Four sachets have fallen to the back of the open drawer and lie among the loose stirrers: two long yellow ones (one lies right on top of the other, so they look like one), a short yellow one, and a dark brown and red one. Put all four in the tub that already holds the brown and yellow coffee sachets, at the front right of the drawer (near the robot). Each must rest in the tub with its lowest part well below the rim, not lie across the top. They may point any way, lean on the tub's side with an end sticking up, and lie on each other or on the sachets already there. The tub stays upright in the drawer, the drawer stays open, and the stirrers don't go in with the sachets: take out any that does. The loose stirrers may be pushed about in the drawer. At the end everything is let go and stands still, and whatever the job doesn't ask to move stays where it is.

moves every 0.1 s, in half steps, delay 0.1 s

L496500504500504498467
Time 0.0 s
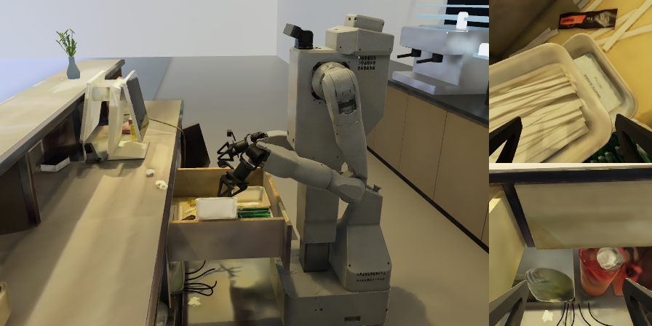C519 R458673778407536492492501600089e617663787 L471673652442581491542540581089e599672678

R498500496 L494502512500510494467
R498500496 L485500521500520488482e458506501
R498500496 L477498527497528484500e440506494
L465496539499532480500
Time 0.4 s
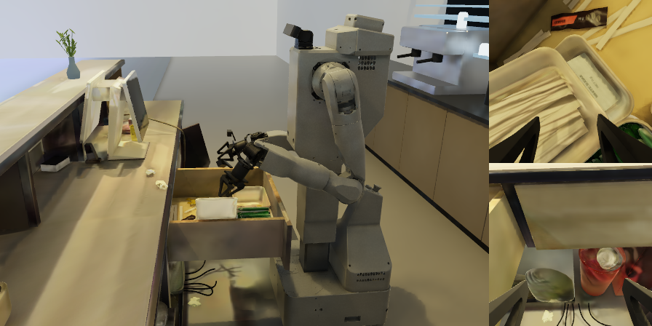C519 R458673778407536492492501600089e617663787 L469672655447585496554537576056e593672674

L461496543497538478500
L453500530487546476500e406498431
L447506530483550473500e395488413
L451510528483544477500
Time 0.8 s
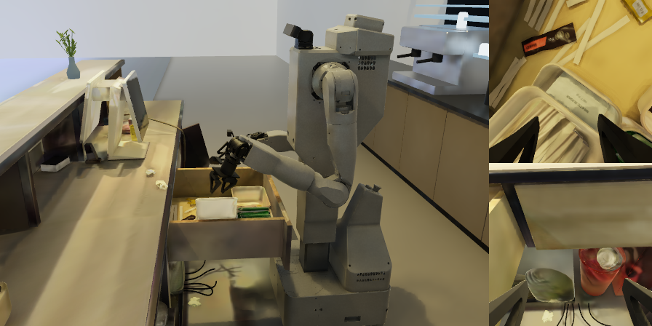C519 R458673778407536492492501600089e617663787 L460673664463593507579527555056e578672663

L459510523483542479500e411442289
L464520505477544477500e405424283
L458532505471550473500e385408292
L450538508467558469500e366396314
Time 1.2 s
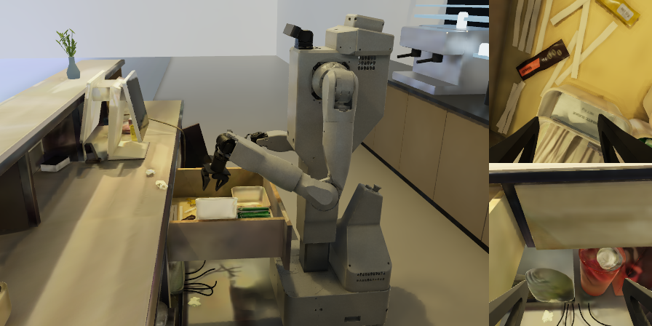C519 R458673778407536492492501600089e617663787 L454673671471595508590524536056e565667645

L442540498461562469500e353388339
L434548490455568469500e348390375
L430554486449574470500e347394409
L423560484443578472500e352400437
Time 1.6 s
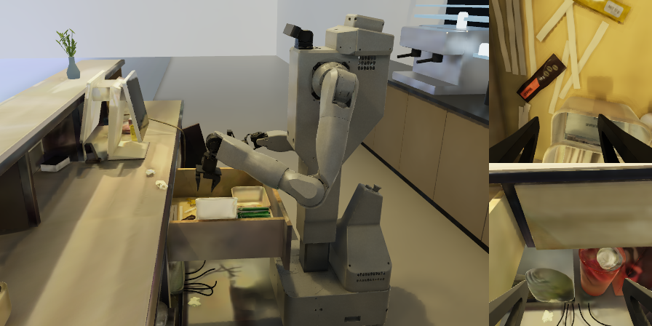C519 R458673778407536492492501600089e617663787 L448677676482598501598518509056e550658631

L417562485441580476500e357406459
L419558481443576480500e373414470
L421554479446572486500e389422480
L433542476456558489500e411434481
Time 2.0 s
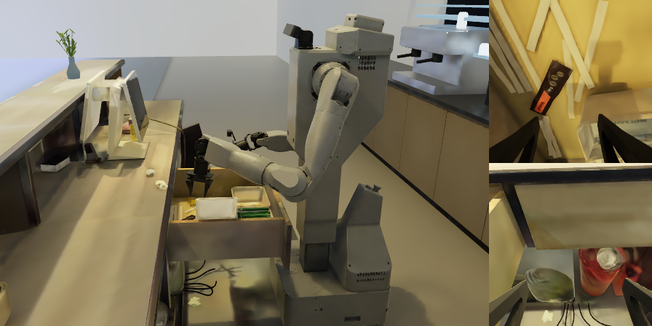C519 R458673778407536492492501600089e617663787 L440685678487598485597509475056e536649626

L447530472466544493500e433444480
L465514475480524497500e462464485
L485500480492506500500
L500500488
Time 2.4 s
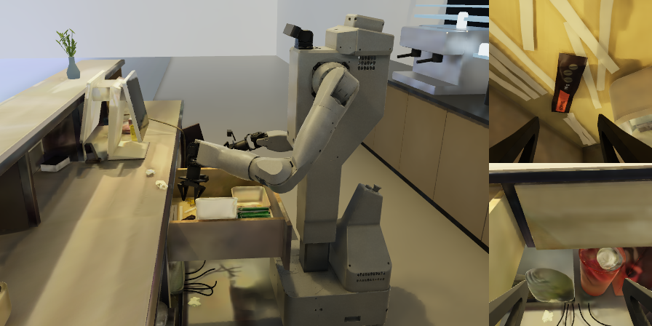C519 R458673778407536492492501600089e617663787 L431687675485595474590503457056e527642625

L508508494
L510510498
L508510500
L506508498
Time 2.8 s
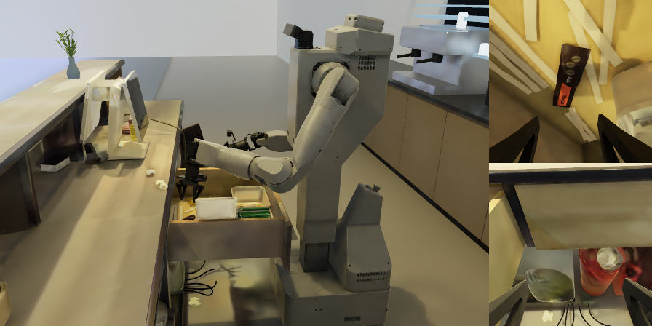C519 R458673778407536492492501600089e617663787 L432688675485595473590502457056e527641624

L504504498
hold
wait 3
L498518498496502502500
L496534496492502504500
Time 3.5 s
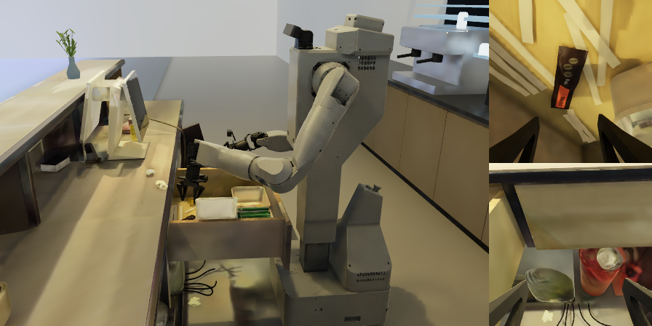C519 R458673778407536492492501600089e617663787 L432689675484595473590502456056e527642624

L490550492490502502500
L484558487490500502500e486496508
L469556481494498502500e482492509
L461550465
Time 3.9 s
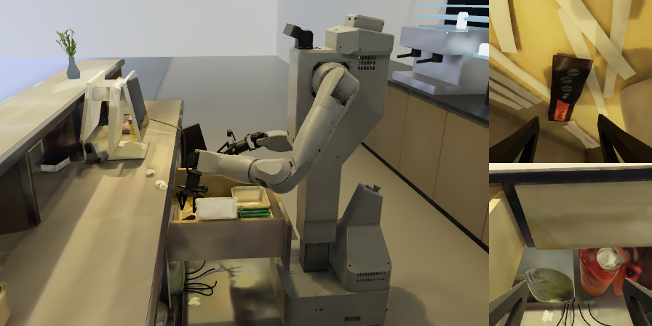C519 R458673778407536492492501600089e617663787 L431703672484593466589499454056e527642625

L459534459
L473528465
L485524476
L489518484
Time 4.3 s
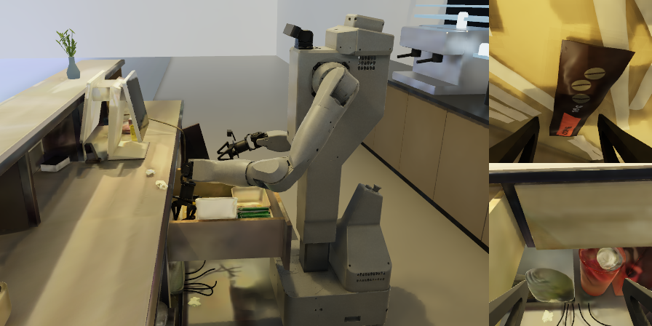C519 R458673778407536492492501600089e617663787 L424708665482592466590501456056e525642627

L494508492
L494504496
L494502496
L494502496
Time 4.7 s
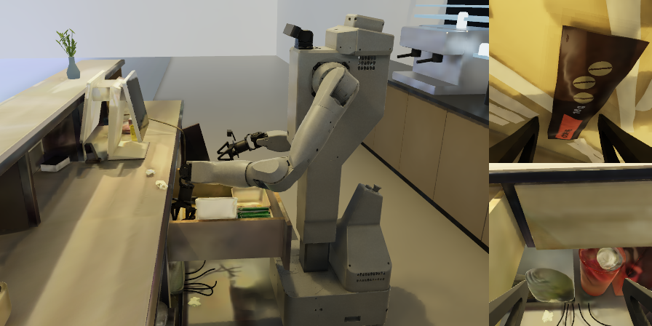C519 R458673778407536492492501600089e617663787 L424708664483593466590500456057e525642627

L496502496
L494502496
L496502498
L496502498
L496502498
L496502498
L496502498
L496502498
L496502498
R500498496500494498500 L496504498500502502460
R500496490500488496500 L496506498500502502460
R501494484502478492500 L494504502502502504460
R499486478504470490500 L494504502502500504467
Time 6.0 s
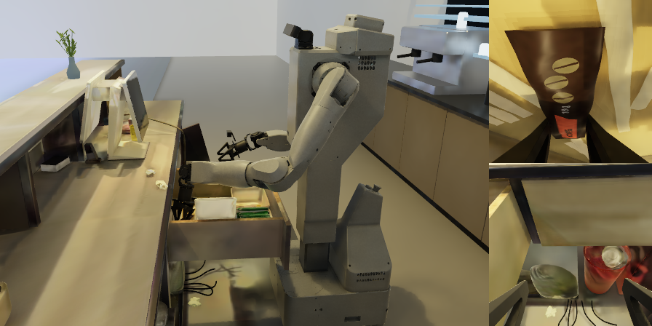C519 R459673775410540483483503598089e615663792 L423708663483592466590501456031e525642627

R497480476508464488500 L500506502500500502470
R497478474508460486500 L504506504500500500470
R497478472510456488500 L506498512500500498470
R497478472512456488500 L511490520e492492496
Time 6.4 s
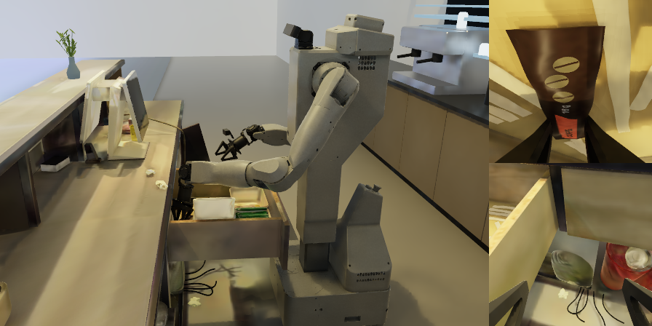C519 R459670769422549461457503590089e606663809 L423708663482592466590501456030e525642627

R497480470512454488500e412478629 L525470541500498496490e492490494
R497480466512452488500e398470629 L538452557502498494490
R499480468516448487500e384460632 L546440571504498496490
R499480468520446487500e370450632 L554442570504498496490
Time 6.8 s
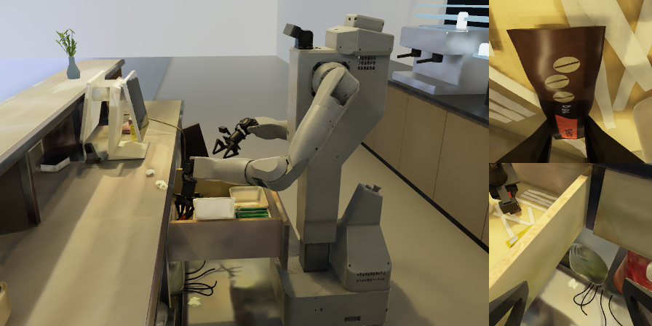C519 R460668762439557445434503575089e592660828 L429702672484593466590500457030e525641626

R497478466522444487500e356438631 L574448570506498498490
R497476466522440487500e344426625 L588454569508500498490e509490474
R497476468524440489500e340418615 L606462553508498496490e517484459
R495474472526440491500e337412601 L611464532506496496490
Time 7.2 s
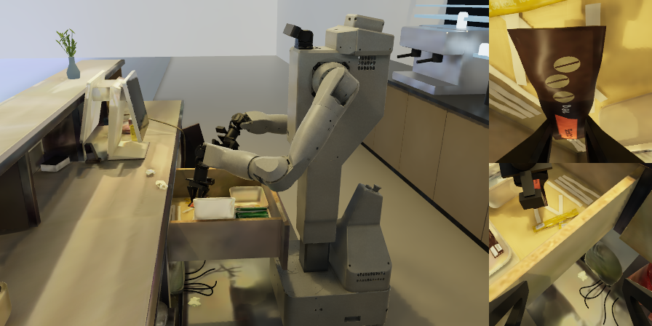C519 R461665754461565435416503554089e574653843 L445694687485594471590501457030e527640622

R493474476526444493500e341412585 L594460513504494500490
R493474478526444495500e346412567 L592468509504494498490
R493474478526444497500e350414553 L598476509502494496490e492444442
R491474478526444497500e353418541 L598474505500496496490e480428439
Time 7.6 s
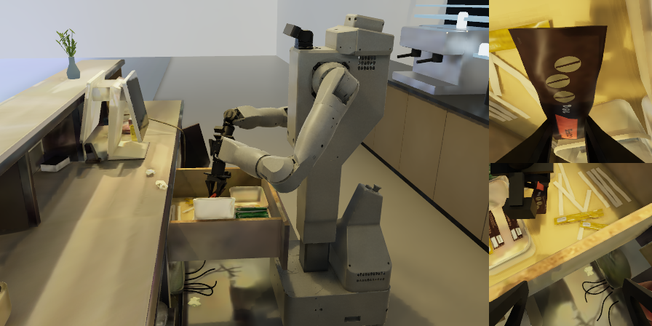C519 R463663749479572434405502532089e556644852 L465691690486595473592502461030e530636614

R489474478526444499500e357422529 L588462501502494504490
R489474478526444501500e360426516 L590462501504494506490
R489474480526448501500e372432510 L592482505504496502490
R489476484524452503500e384438504 L596498507504498498490
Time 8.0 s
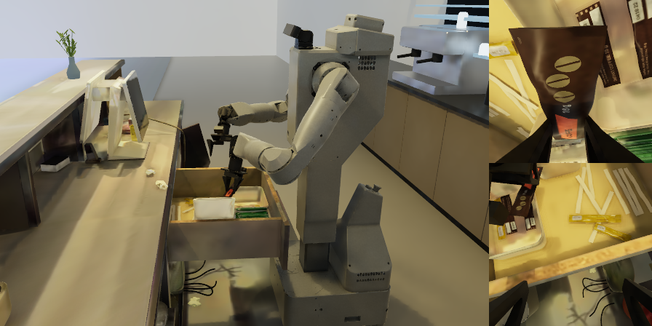C519 R463662745493577437401502512089e542638855 L481686691483595474593507464030e530627605

R488478488520460503500e404448499 L568496506504498498490
R486480492516468503500e422456499 L548494502504498498490
R486482496512480504500e446470498 L530496501
R484486503506490504500e470482499 L522500499
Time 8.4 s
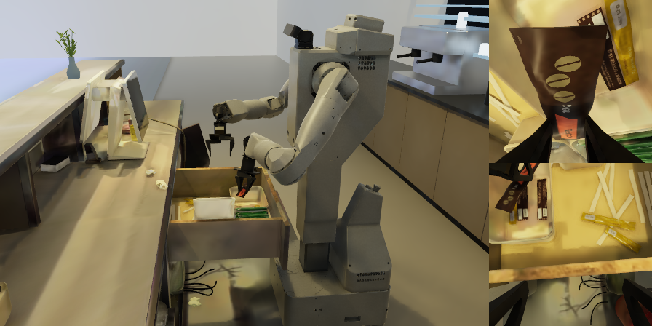C519 R463660742505582443400501494089e532633855 L490686692481595476593509464030e532626602

R488490502 L514498500
R496500504 L512496502
R500504502 L512496502
L512496502
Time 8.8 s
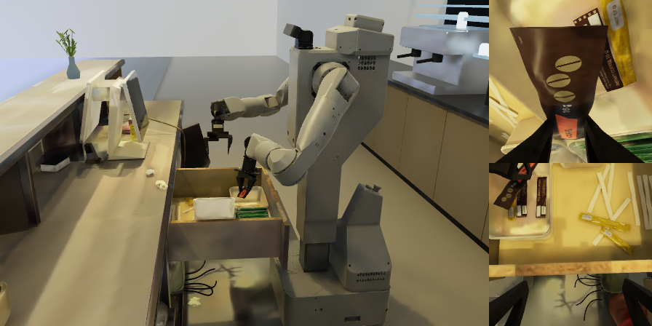C519 R461658742504582444400499493089e529631855 L491686692482595476593508464029e533627602

L508496502
L506498500
L504500500
hold
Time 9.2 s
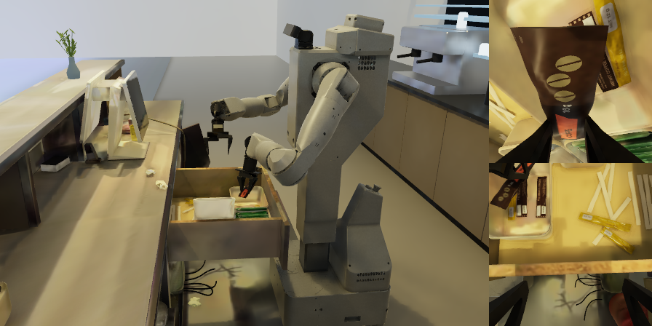C519 R461658743504583444400500493089e529631855 L492686692483596476593507465029e534627602

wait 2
L502516500
L504534502
L508558504502498500490
L512576504
L516576503
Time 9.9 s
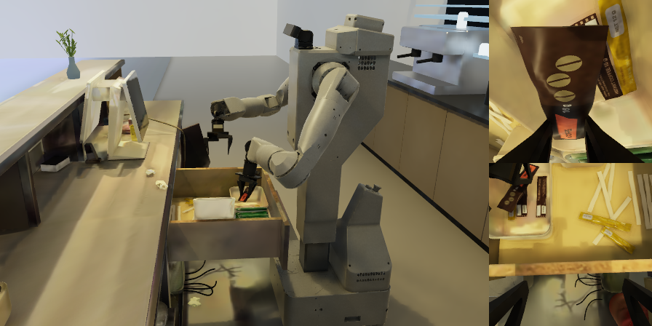C519 R461658743504583444400500493089e529631855 L492695692483596477594509466030e537631603

L512566506e545548521
L506548506e545544519
L506540506502500500490e539538517
L510528506
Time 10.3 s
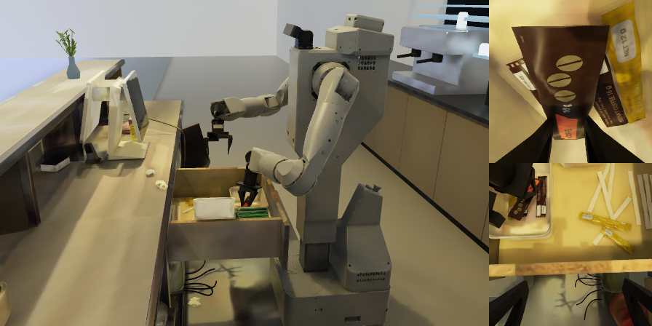C519 R461658743504583444400500493089e529631855 L492704692483596477594509467029e543637605

L508512502
hold
L494498502
L496498502
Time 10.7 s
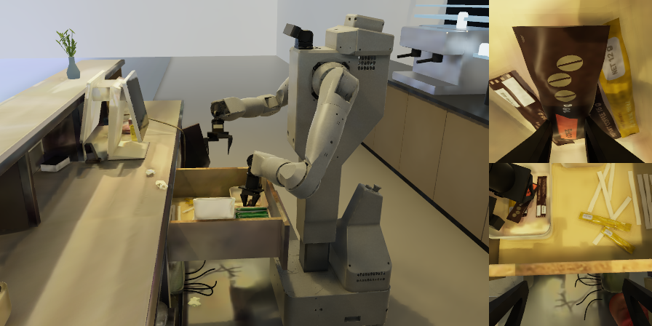C519 R461658743504583444400500493089e529631855 L495707692485596477594507467029e546639606

L496498502
L496498502
L496498502
hold
hold
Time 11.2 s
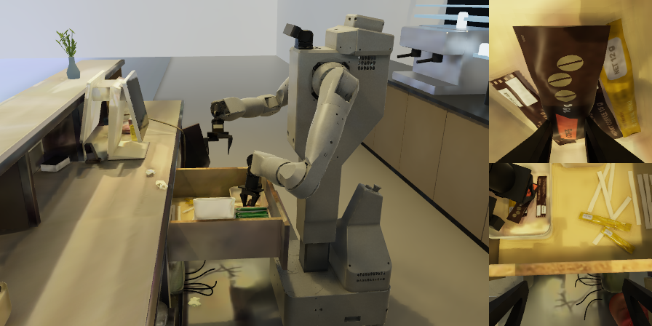C519 R461658743504583444400500493089e529631855 L494706693484596478594507467029e545639606

hold
hold
R500500500500500500460 L500500500500500500526
R500500500500500500460 L500500500500500500526
R500500500500500500469 L500500500500500500522
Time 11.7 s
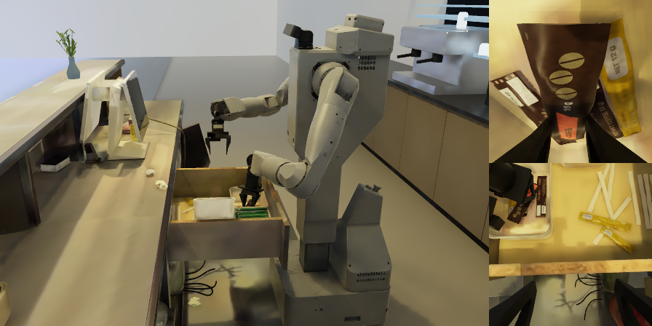C519 R461658743504583444400500493053e529631855 L494706693484596477594507467050e546640606

R500500500500500500490 Le518514505
R498506494504494500500 L502482494504496498500e528512497
R496510486506488502500 L512472492510494494500
R489518470510474502500 L519450481516490487500
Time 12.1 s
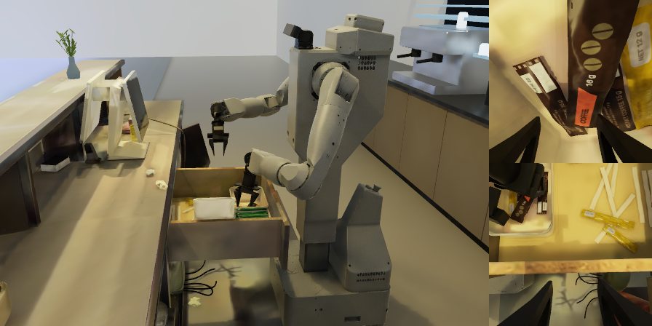C519 R463662743507585447401501489043e526631853 L492702693485597481595509469054e548639605

R479518455512466504500 L507428464518484489500
R470526439516456507500 L492418452520482491500
R468528429518448509500 L488422452520482491500e539472459
R468528431516448511500e407490417 L489432454520484489500e537476465
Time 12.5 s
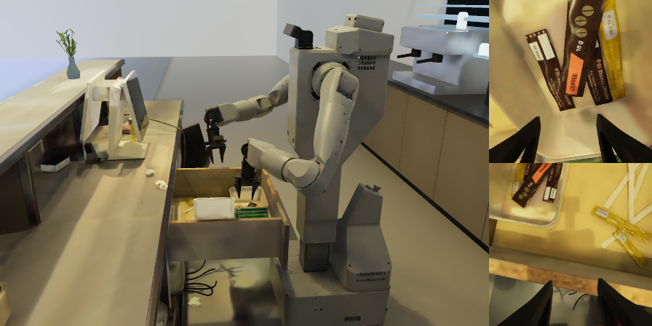C519 R460670735518590461407502462043e514630844 L490686686493600495598506482054e553634598

R466526433516450511500e413484419 L495440458520486487500
R470526441514454512500e426482424 L495438460520486487500
R470522445510458514500 L485434458520484491500
R472522451510460514500 L483434457520484493500
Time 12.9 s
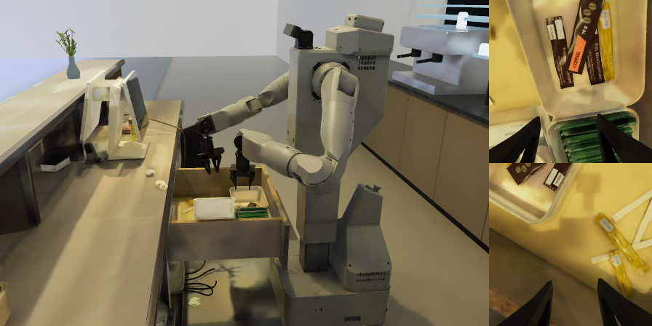C519 R455678725521595477425501434043e500628830 L488672679501599510600500493054e558629592

R478528453510460514500 L487436456520486493500
R478532449508458514500e452480440 L487434456522486493500e525454463
R480534449508456514500e452476440 L485434456522484493500e523450463
R472532449507454518500 L480428449522484495500
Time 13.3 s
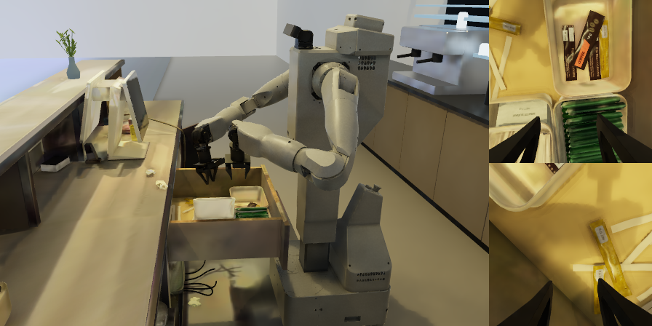C519 R453688717518598491448502415043e493627819 L485658672504596528600495503054e563622586

R468530447505454520500 L472424447522484497500
R478530453505462516500 L485440454520486495500
R487526458504468512500 L491452464518488495500
R491516470500476508500e483488471 L495468474512492496500e515466479
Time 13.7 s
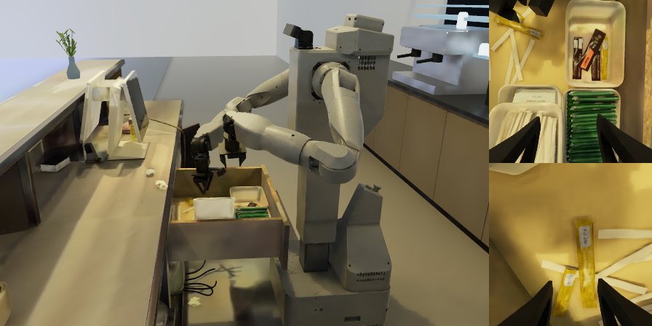C519 R448695709507600498474500403043e488625809 L479642663501590543599493513054e567615581

R493510478500484506500e485486480 L495480482508496498500e509464482
R490496488500492504500 L497488484
R490492494 L494490488
R496496498 L500498496
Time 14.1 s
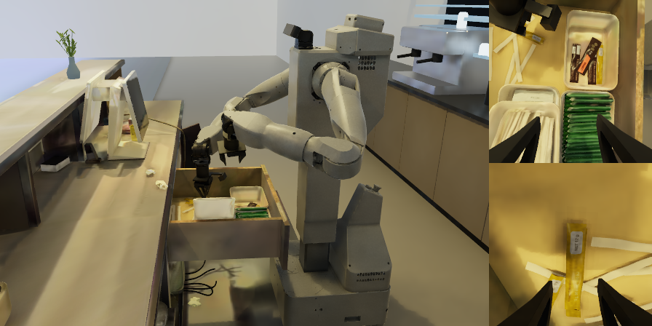C519 R447697707505600499481500402043e486624806 L479640661501589546599491515054e569612579

R500496496
R500496496
R500498496
R500498496
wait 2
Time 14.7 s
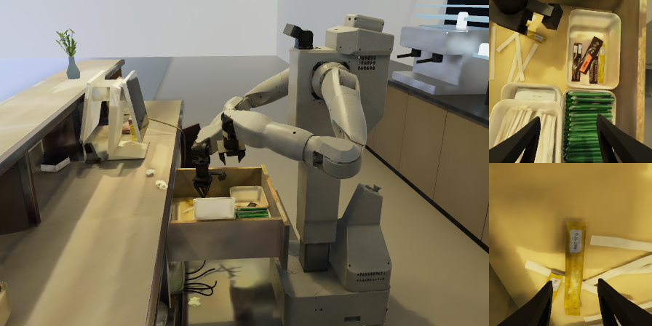C519 R447696707505600499481500402043e486624806 L479640661501589546599492515054e569611579

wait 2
R498520498500502500500
R498542496500504500500
R500558496
R508568498502504498500
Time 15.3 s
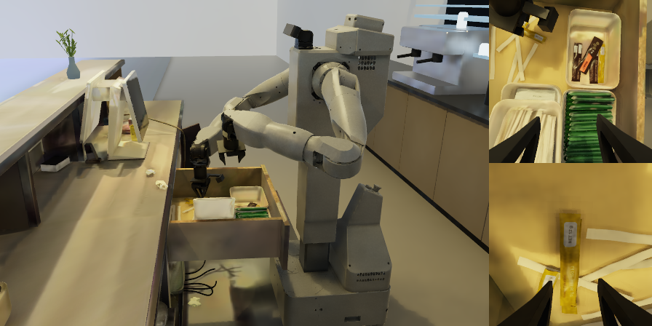C519 R444701706503600498479498402043e486625804 L479640661501589546599492515054e569611579

R510558500
R508542500
R504520500
R504508500
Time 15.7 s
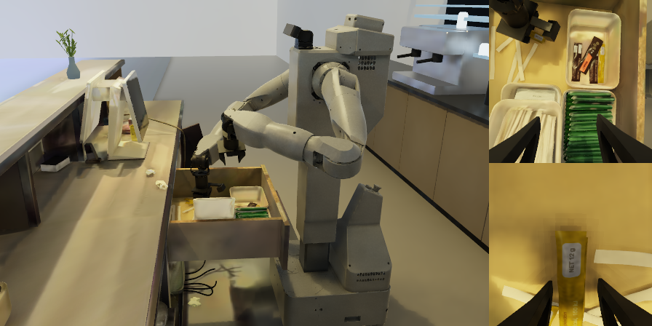C519 R446709706504600499478500402043e488629802 L479640661501589546599492515054e569611579

R502504498
R502504498
hold
R500506498498500500460
R500508498498500500460
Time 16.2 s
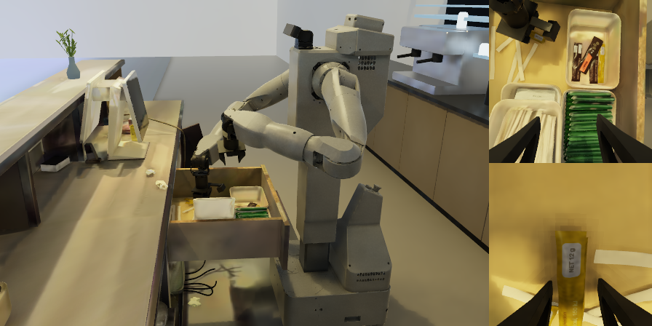C519 R446709706504600499478500402028e488629802 L479640661501589546599492515054e569611579

R502506502498500500472
R504504508502500500481
R504504508502500500481
R504504504502500498481
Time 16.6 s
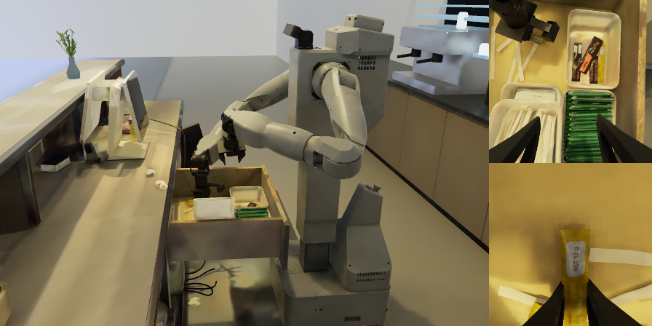C519 R445709705504600497478498402020e488629802 L479640661501589546599492515054e569611579

R510492504
R514482504502504498490
R524460501502510496490
R530442495502516494490
R536426493500524492490
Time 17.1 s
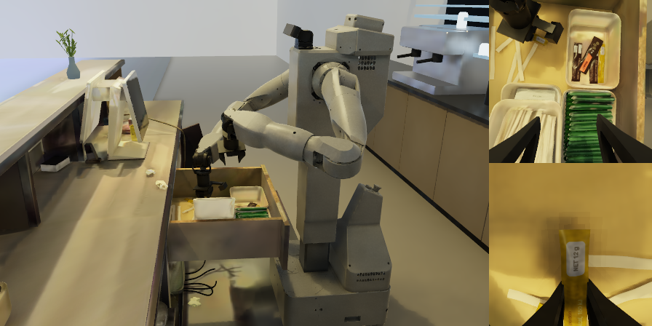C519 R450704704506600498472500404020e488628803 L479640661501589546599492515054e569611579

R542420489498530490490
R550428490498528490490
R556444492500526490490
R564464494500524494490
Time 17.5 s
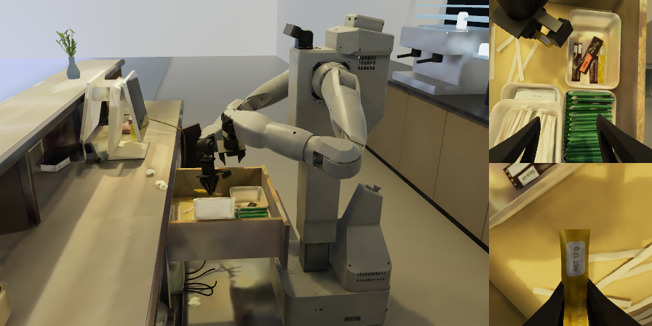C519 R458688700511599493452499412020e488627806 L479640661501589546599492515054e569611579

R570478496500522498490e503496520
R576490498502520500490e503494520
R572490500504520500490
R568486496502520502490
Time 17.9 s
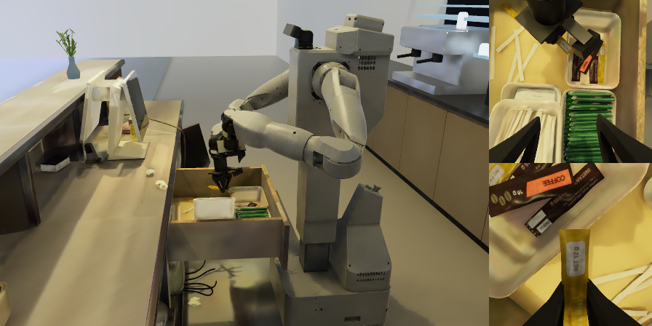C519 R473686698510599492438500421020e489628808 L479640661501589546599492515054e569611579

R572490496502518504490
R578498495504518502490
R584504497504518498490e510512500
R574504496502516498490e510514500
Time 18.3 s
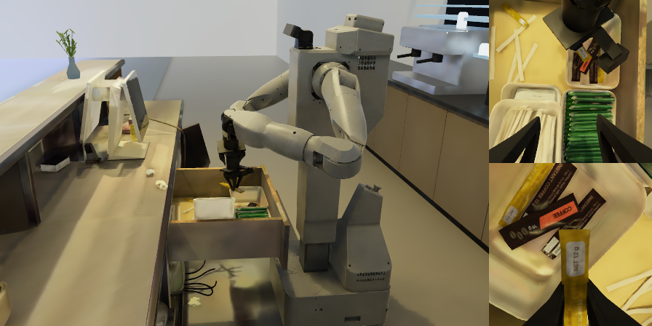C519 R485685697505600493427499432020e491630809 L479640661501589546599492515054e569611579

R562500494498514498490
R546500493498510498490
R538502499500506496490
R522500499
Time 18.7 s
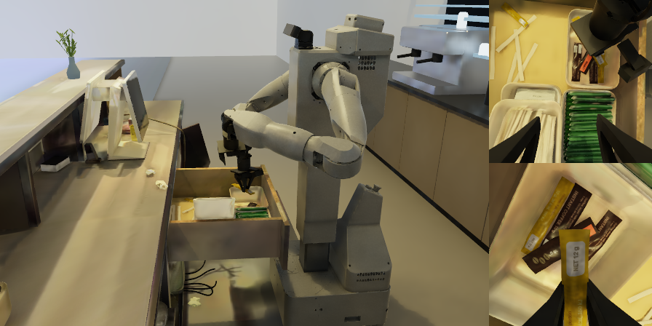C519 R494686696505599491422498438020e493633809 L479640661501589546599492515054e569611579

R510500502
R506498502
R506498502
R506498502
R504498502
R504498502
R504498502
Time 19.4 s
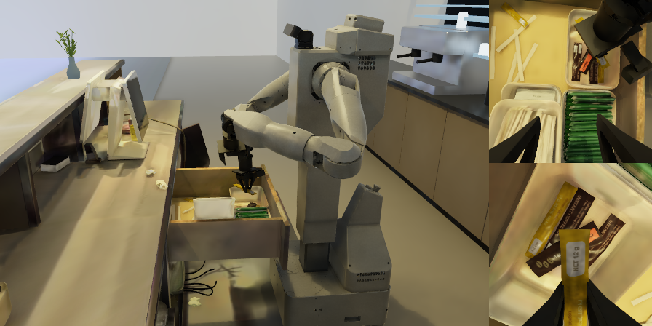C519 R495686696505599491422499438020e494633809 L479640661501589546599492515054e569611579

hold
hold
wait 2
R502516500500504500490
R506532500500506500490
